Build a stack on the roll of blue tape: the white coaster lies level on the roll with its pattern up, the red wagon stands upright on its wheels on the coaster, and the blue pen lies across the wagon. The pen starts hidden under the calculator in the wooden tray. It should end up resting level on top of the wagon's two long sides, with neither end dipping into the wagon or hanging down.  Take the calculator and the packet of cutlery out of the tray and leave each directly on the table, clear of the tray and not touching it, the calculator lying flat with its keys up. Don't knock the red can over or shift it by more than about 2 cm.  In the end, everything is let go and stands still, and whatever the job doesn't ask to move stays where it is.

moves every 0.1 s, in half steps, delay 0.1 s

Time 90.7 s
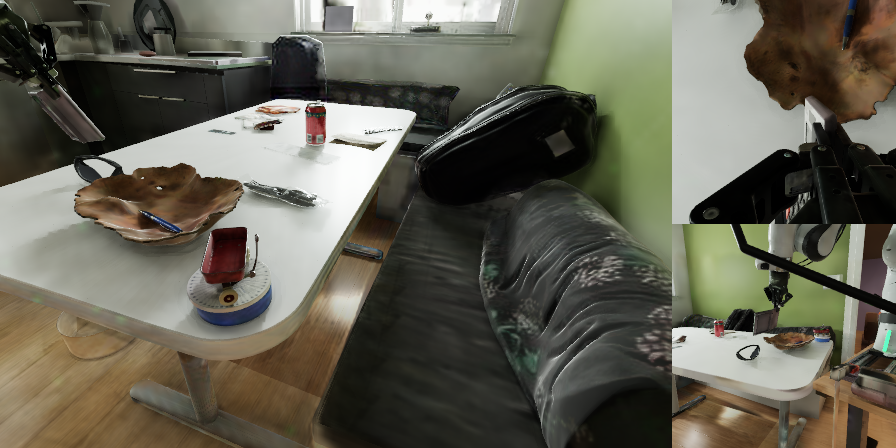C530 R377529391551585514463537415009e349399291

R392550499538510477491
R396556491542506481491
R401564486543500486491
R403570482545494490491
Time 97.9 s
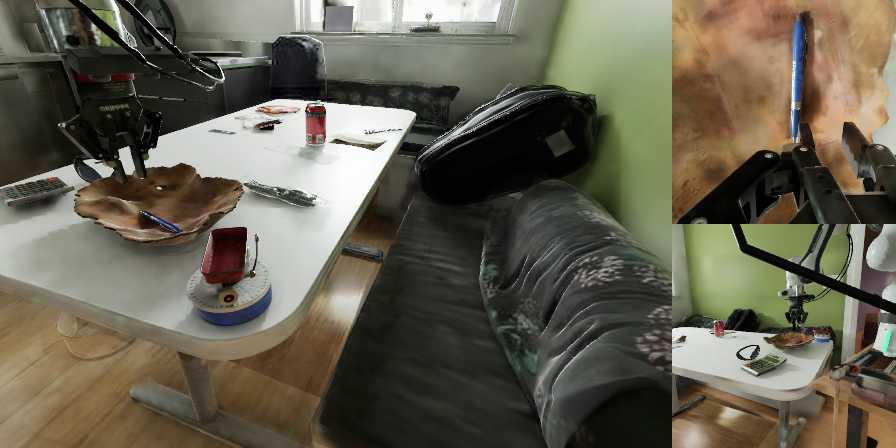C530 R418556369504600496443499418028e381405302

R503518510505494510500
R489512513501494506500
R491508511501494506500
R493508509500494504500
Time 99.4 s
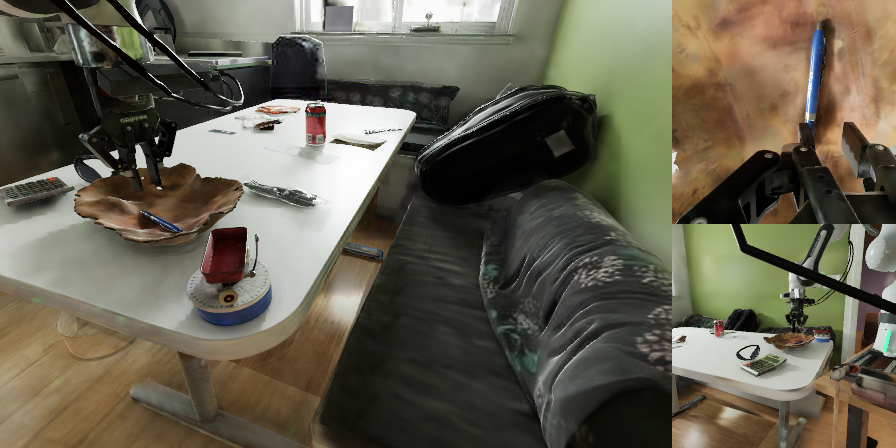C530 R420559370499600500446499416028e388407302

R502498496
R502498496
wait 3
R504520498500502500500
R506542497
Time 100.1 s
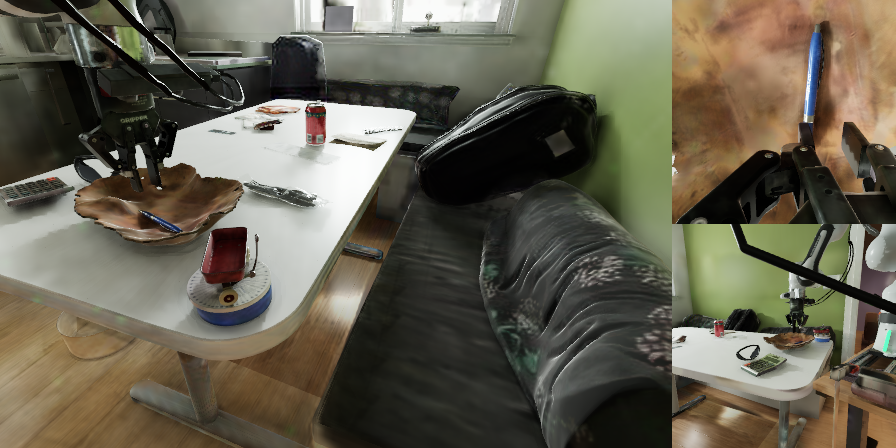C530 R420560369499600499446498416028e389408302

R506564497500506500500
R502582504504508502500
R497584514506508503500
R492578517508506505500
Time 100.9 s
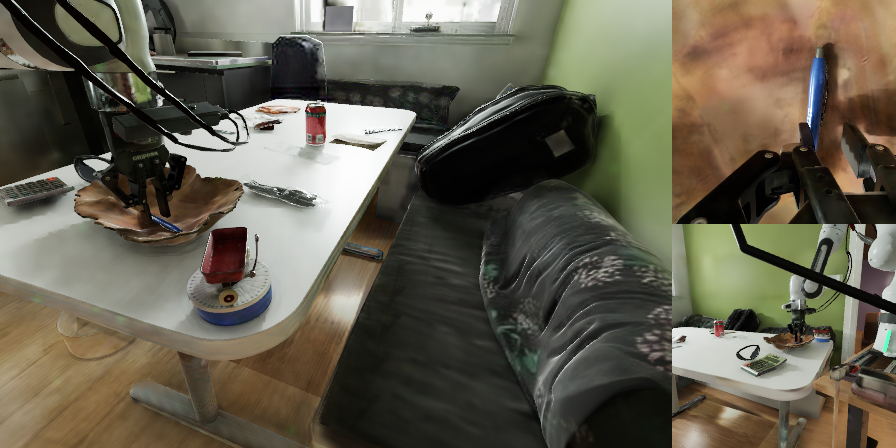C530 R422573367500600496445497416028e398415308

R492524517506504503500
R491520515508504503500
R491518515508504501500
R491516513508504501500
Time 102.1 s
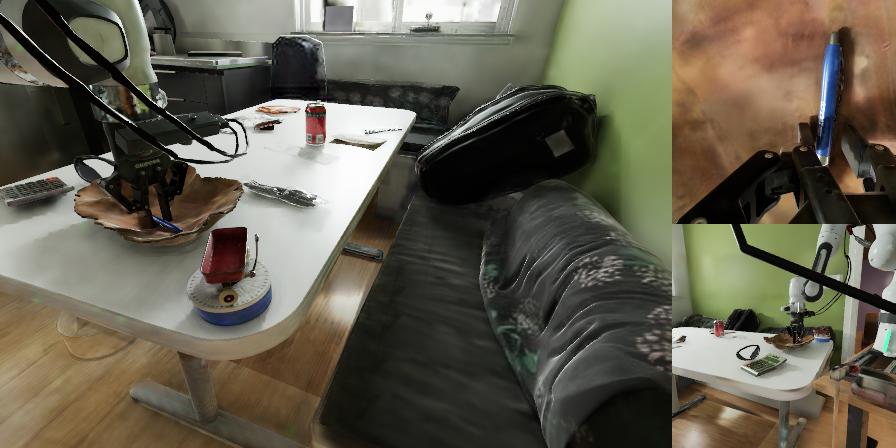C530 R421576369499600500443499418028e400417310

R502500496
R502500496
R502500496
R502500496
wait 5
R498500498498500500471
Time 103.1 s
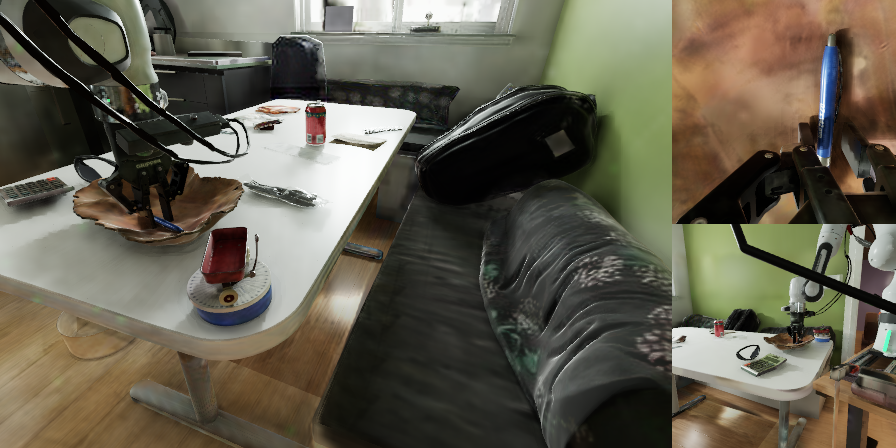C530 R422576369499600500443499418028e401417309

R498500498498500500471
R498500498498500500475
R498500498498500500485
R498500500498500500490
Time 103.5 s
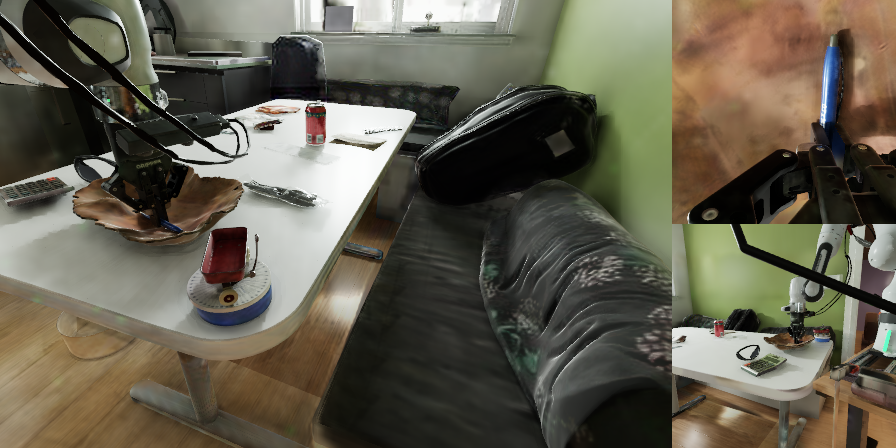C530 R422576369499600500443499418010e401417309

R498500500498500500490
R498500500498500500490
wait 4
R496476500
R496452500
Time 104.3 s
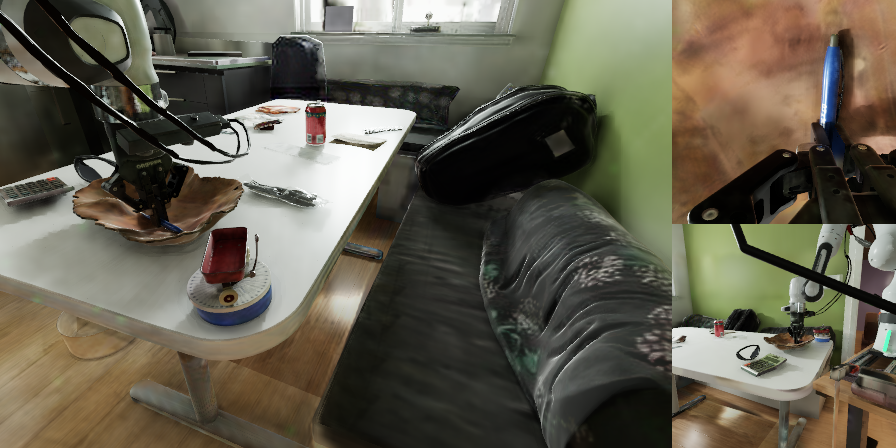C530 R422576369499600499444498417010e400416308

R513418485502488500490
R534390473502476498490
R576388432502456496490
R605396399502442496490
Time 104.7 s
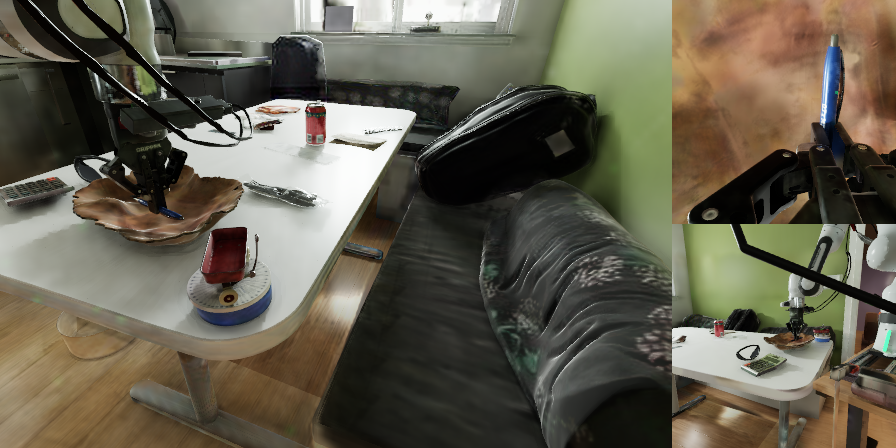C530 R424568369497600498449497414010e398413304

R623416376502438496490
R627430370502438496490
R627440374502436496490
R622446382502434498490
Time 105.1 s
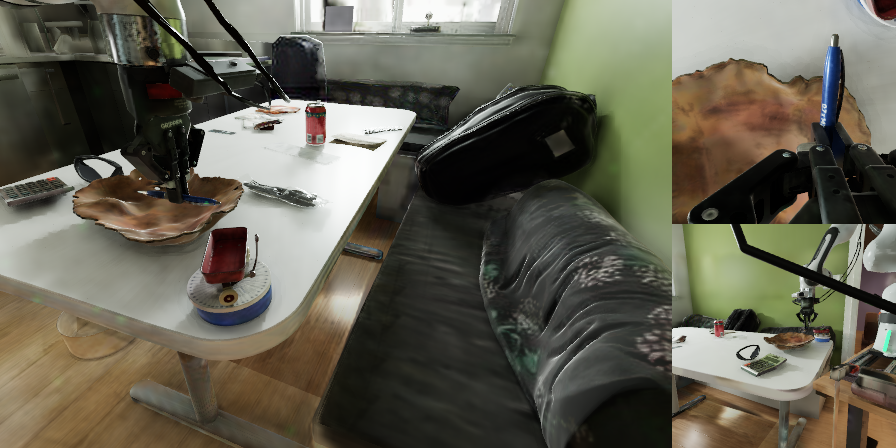C530 R443557352498600498477497403010e392407293

R613468399502434498490
R605488417504434498490
R570516452504452498490
R542538479504468500490
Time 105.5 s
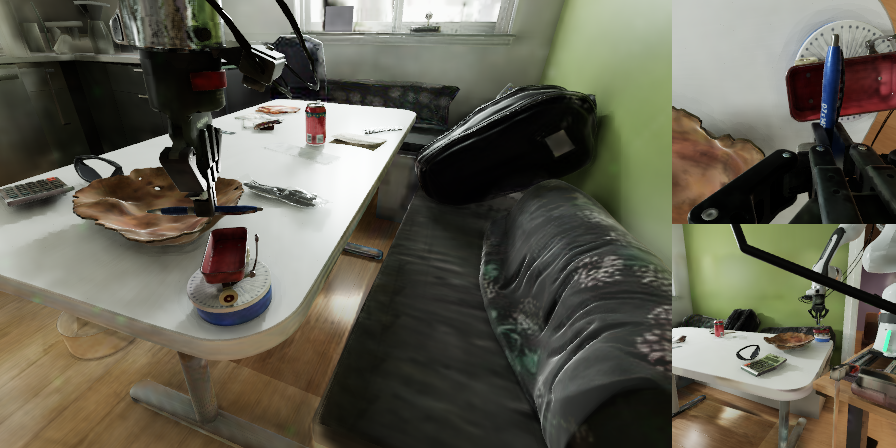C530 R459553334499600497508497400010e392406286

R520536500506482501490
R513524513506488501490
R515508515506492497490
R519498516506494495490
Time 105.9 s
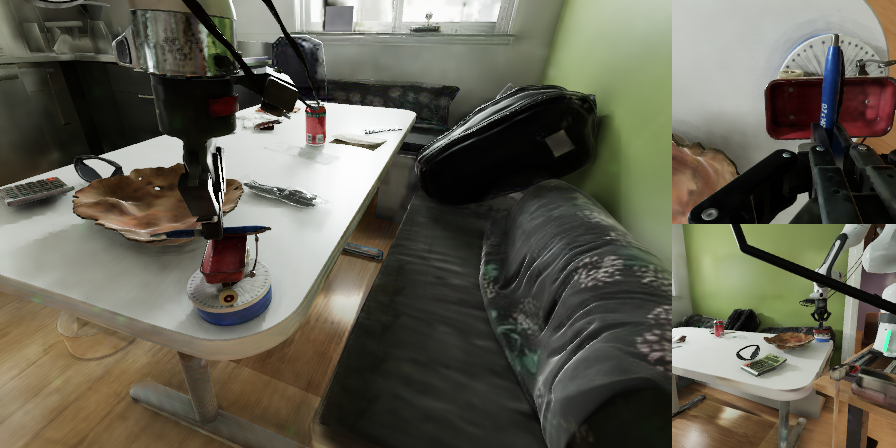C530 R461558332497600496518497402010e398409283

R519496514506496495490
R517496511506496495490
R513496509504498496490
R507498507
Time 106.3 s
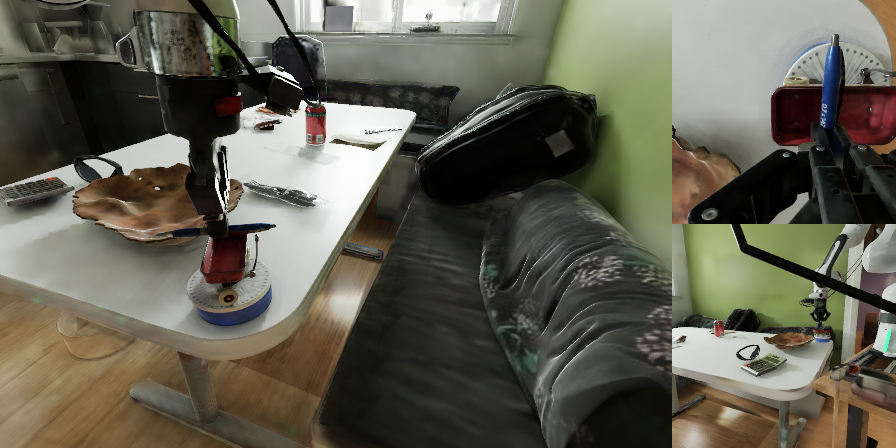C530 R462557333499600498519498402010e399409283

R504500504
hold
hold
hold
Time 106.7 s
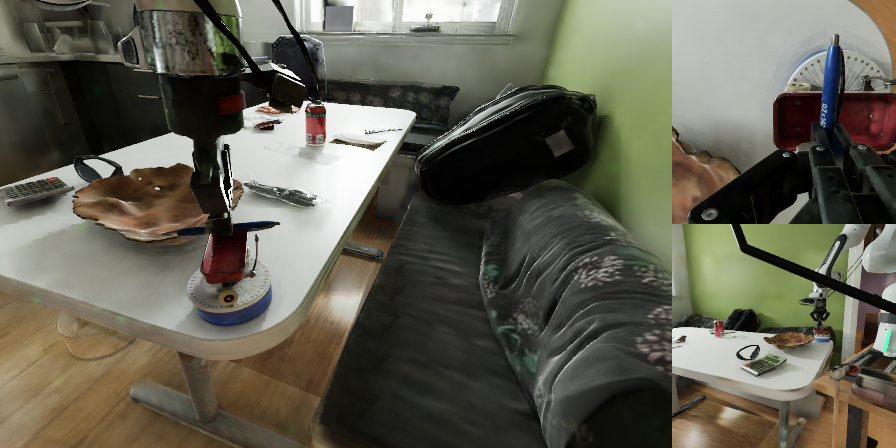C530 R463557333500600498520498402010e399409283

hold
R498504500
R500506500
R500510500
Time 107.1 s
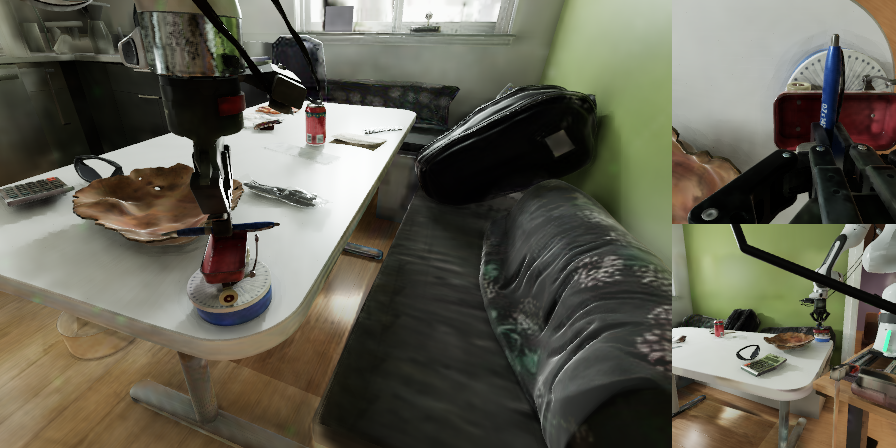C530 R463558333499600498519499402010e399410283

R500512500
R502512500
R502512500
R504512498
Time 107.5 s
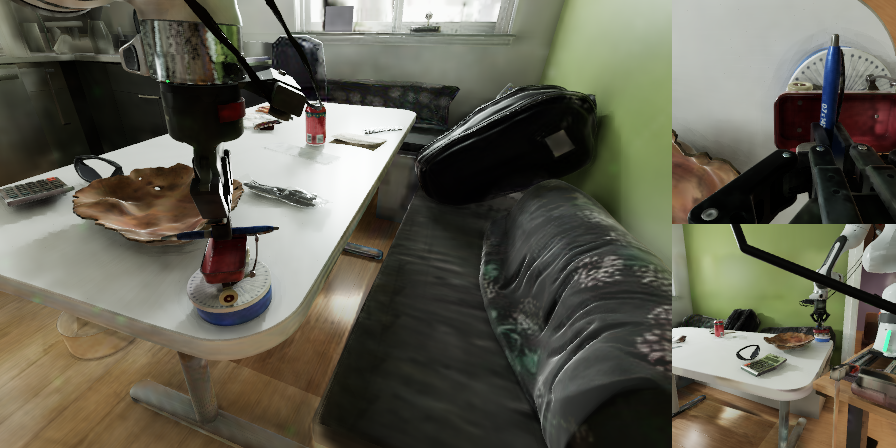C530 R463559333499600499519499402010e400410283

R504512498e517510487
R504510498e513508487
R504506498
R504502496
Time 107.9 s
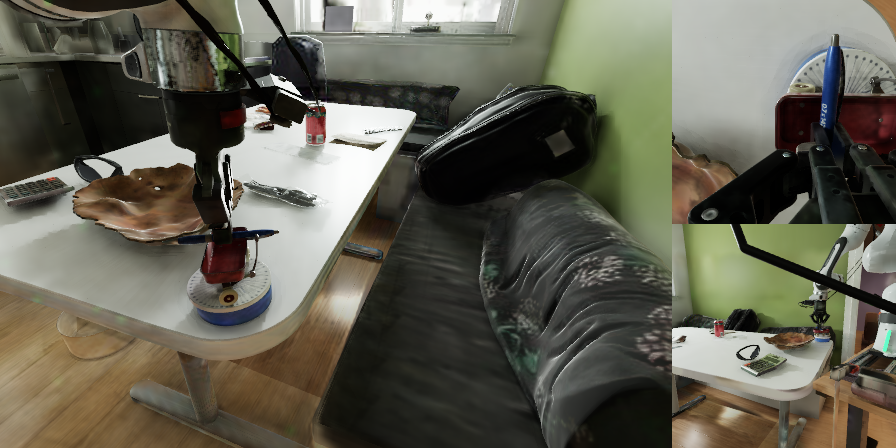C530 R462561333498600499520499402010e402411283

R504500496
R504500496
R502500496
hold
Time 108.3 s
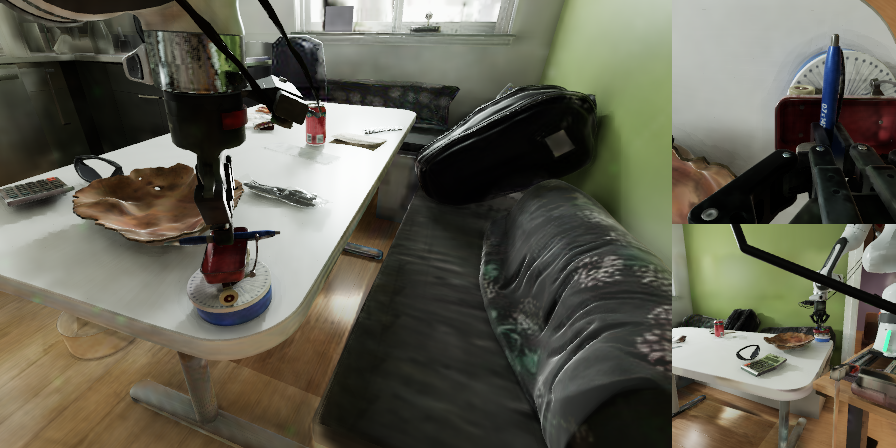C530 R463561333499600498520499402010e402411282

hold
hold
hold
hold
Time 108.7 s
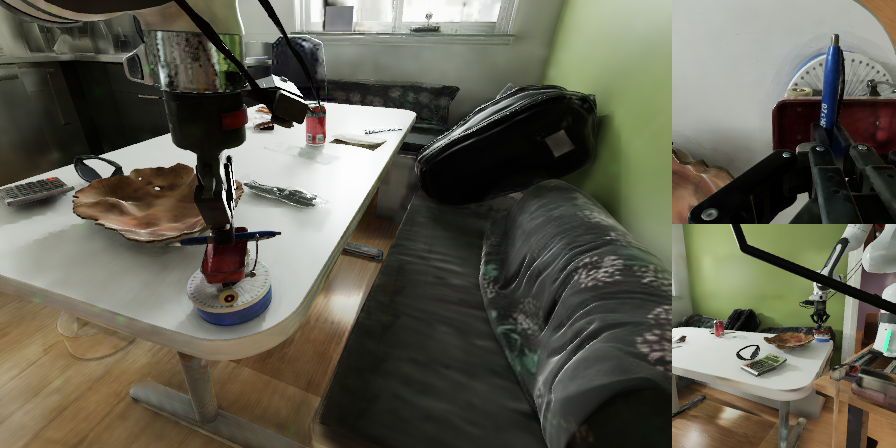C530 R463561333499600499519499402010e402412282

hold
hold
R498500500500498500518
R498500500500500500518
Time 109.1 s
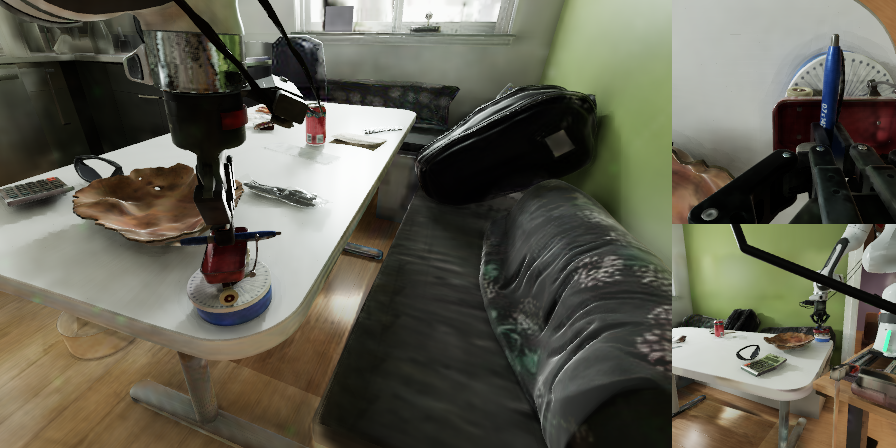C530 R463561333499600499519499402010e402412282

R498500500500500500518
R500500498500500500508
hold
hold
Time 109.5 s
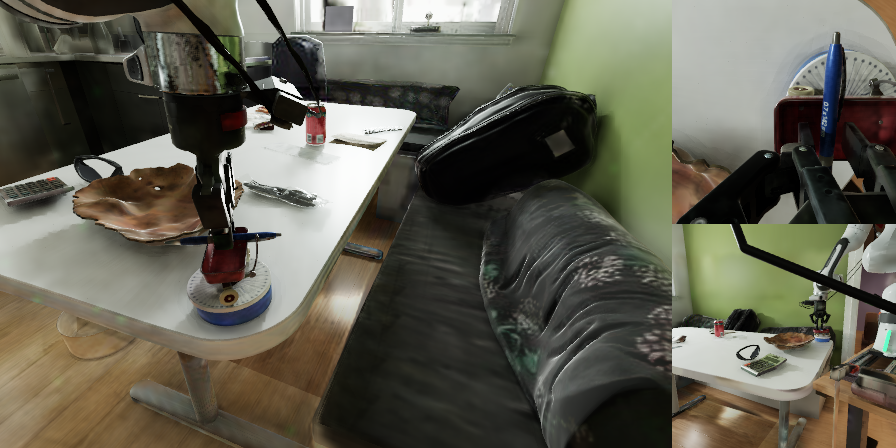C530 R463561333499600499519499402028e402411281

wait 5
R500484498
R500470500
R500450500
R498434498
R493408491
R489386487494496501500
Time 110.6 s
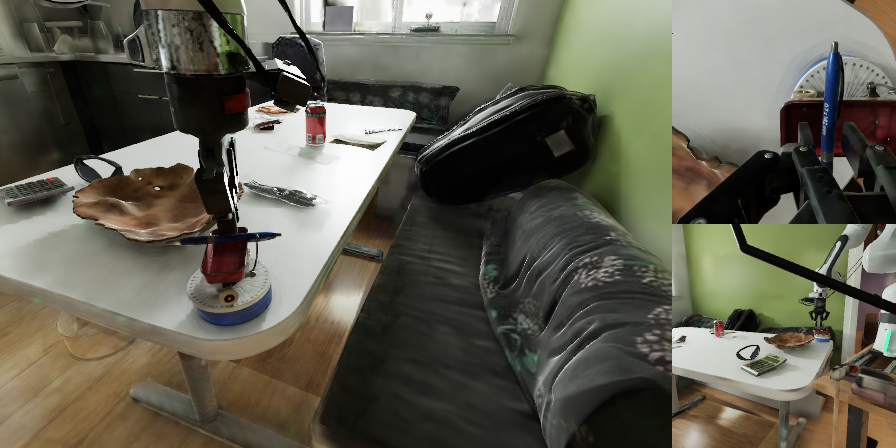C530 R465554335500600502517502402028e397409282

R487388483494496499500
R486398481492496499500
R482432480492496499500e410470543
R480462480492496501500
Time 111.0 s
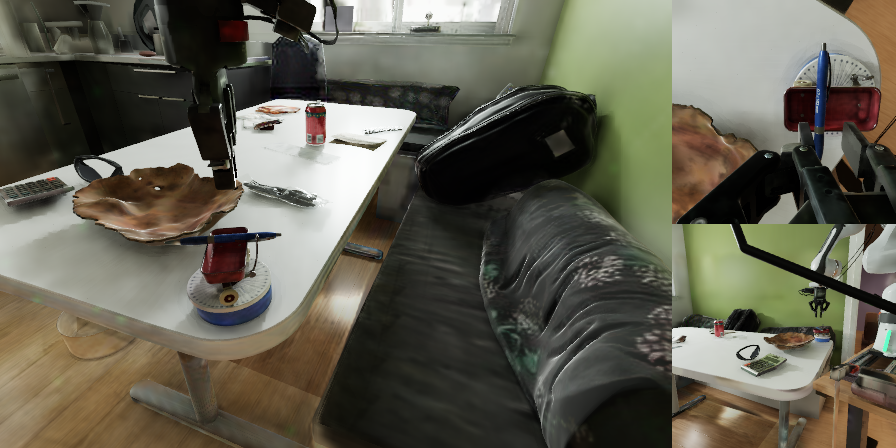C530 R466539335501600501518501402028e386403285

R481486482494496501500
R483498485
R487500491
R488498495
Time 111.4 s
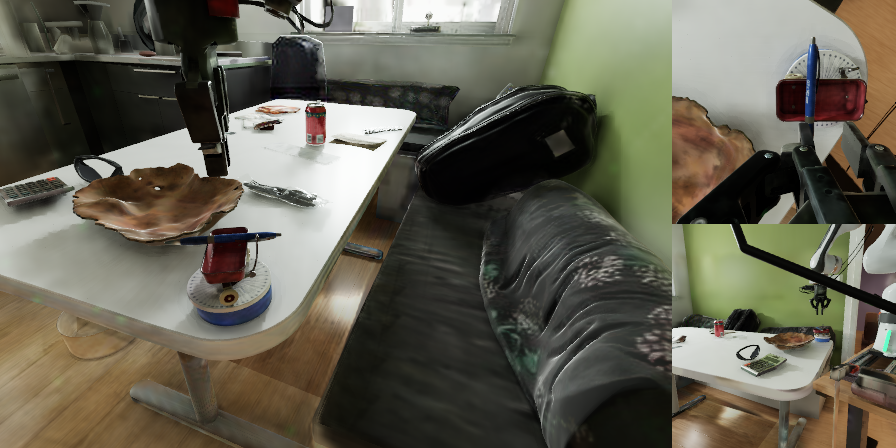C530 R464537334501600499519499402028e381402287

R490496497
R494496497
R496496498
hold
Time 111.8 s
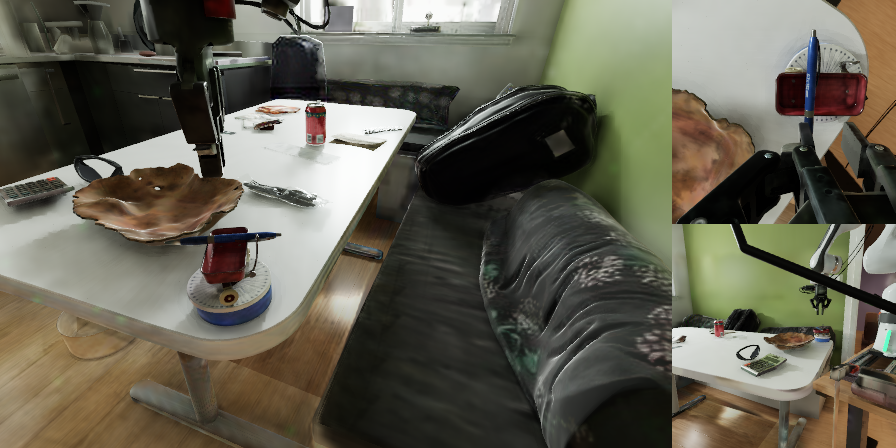C530 R463537333500600499520499402028e380402288

hold
hold
hold
hold
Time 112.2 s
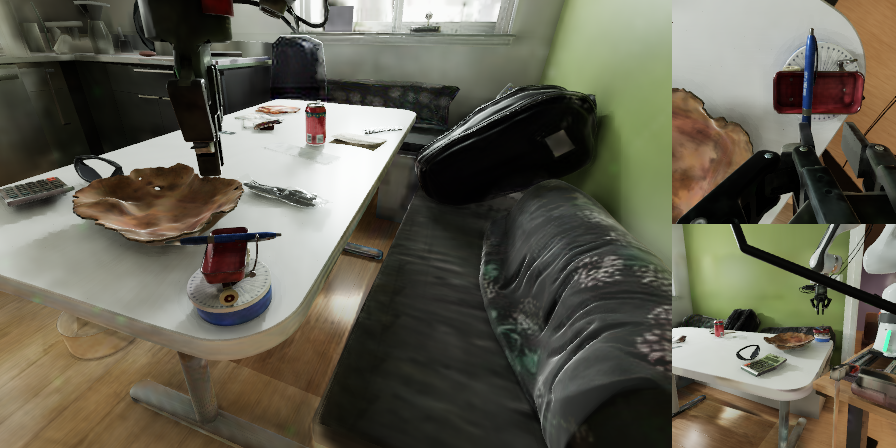C530 R463537333500600498520498402028e379401289

hold
hold
hold
hold
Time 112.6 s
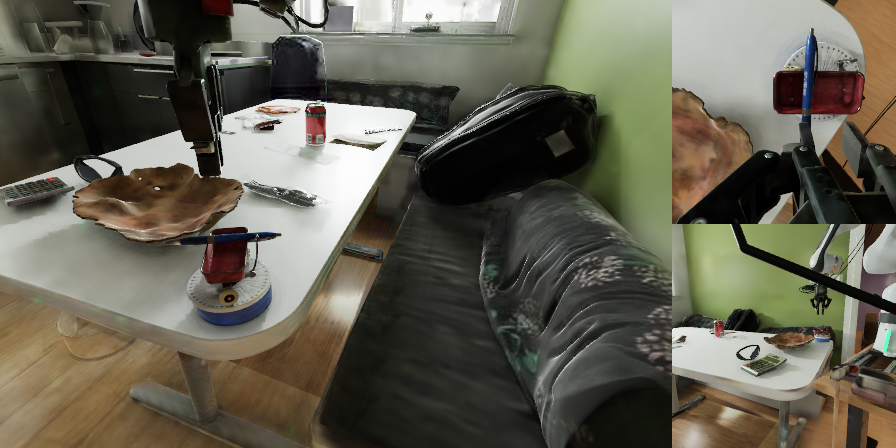C530 R463537333500600498520498402028e379401289

hold
hold
hold
hold
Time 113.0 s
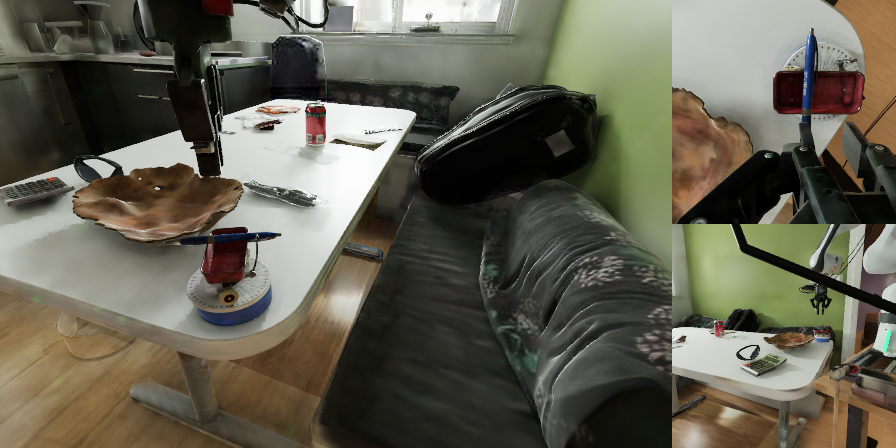C530 R463537333500600498520498402028e379401289

hold
hold
hold
hold
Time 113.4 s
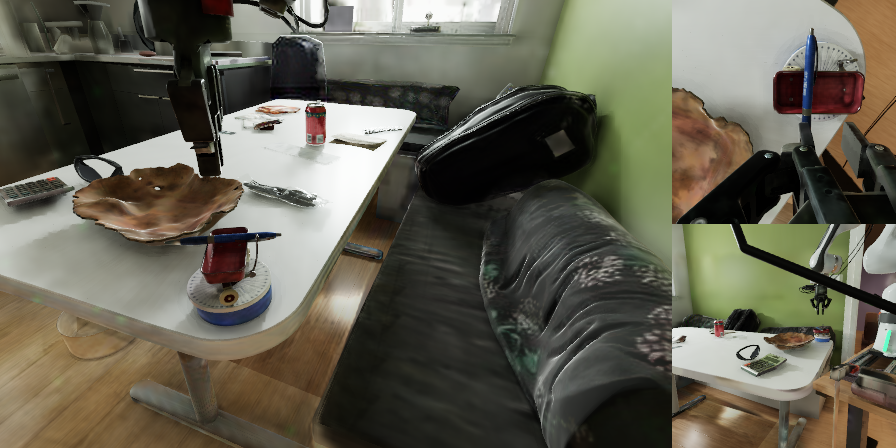C530 R463537333500600498520498402028e379401289

done
